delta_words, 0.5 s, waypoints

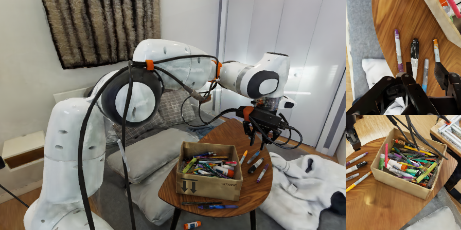R 320 438 580, 0 100 0, -68 0 73, 32. Camera 586, -1 45 89, 100 3 0

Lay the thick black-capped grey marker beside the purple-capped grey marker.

done
